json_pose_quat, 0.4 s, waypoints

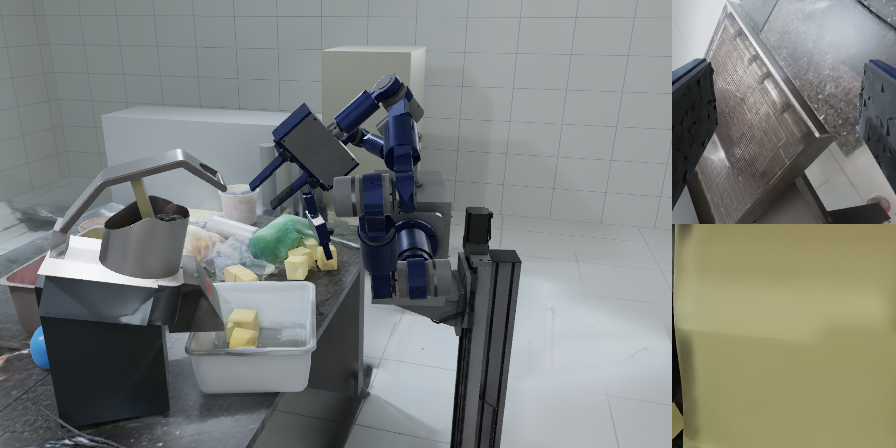R 328 -745 64, -24 -16 -96, -35 93 -7, 61. L 352 358 651, 74 12 -66, -57 -38 -72, 52. Base. Head -24 42. Camera 146 1434 985, 6 -94 -34, -100 -7 0
{"right": {"position": [0.328, -0.745, 0.064], "rotation": [0.136, 0.170, -0.974, 0.060], "gripper": 0.061}, "left": {"position": [0.352, 0.358, 0.651], "rotation": [0.276, -0.771, 0.484, -0.310], "gripper": 0.052}, "base": [0.000, 0.000, 0.000], "head": [-0.418, 0.732]}

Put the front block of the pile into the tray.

{"right": {"position": [0.327, -0.738, 0.197], "rotation": [0.130, 0.190, -0.971, 0.061], "gripper": 0.056}, "left": {"position": [0.352, 0.357, 0.652], "rotation": [0.276, -0.770, 0.484, -0.311]}, "base": [0.000, 0.000, 0.001], "head": [-0.417, 0.732]}
